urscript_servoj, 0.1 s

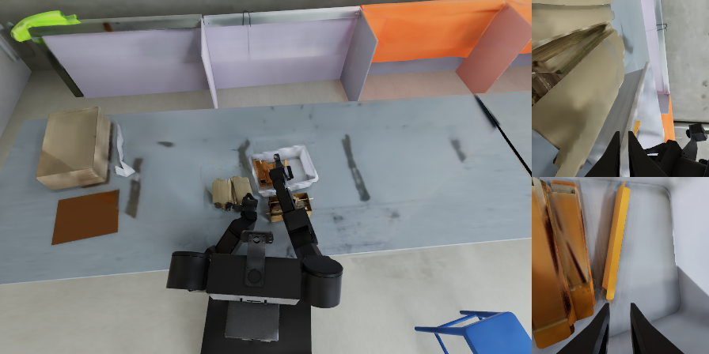R joints -37 -4 23 -66 13 -6 82, 584 -101 74, 46 -25 -85, 18 -91 37, 17. L joints 8 -3 -32 113 104 52 43, 437 73 117, 93 11 -36, 38 -18 91, 7. Camera -170 -38 1333, 51 3 -86, 6 -100 1
servoj([-0.6523, -0.0712, 0.3943, -1.1516, 0.2230, -0.1092, 1.4297]) # right
rq_move(211) # right
servoj([0.1384, -0.0544, -0.5501, 1.9664, 1.8106, 0.8991, 0.7501]) # left
rq_move(238) # left

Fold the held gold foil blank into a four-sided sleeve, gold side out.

servoj([-0.6264, -0.0636, 0.4316, -1.2453, 0.2874, -0.1337, 1.4486]) # right
rq_move(212) # right
servoj([0.0610, -0.1175, -0.6718, 1.9880, 1.7181, 0.7464, 0.7740]) # left
rq_move(195) # left
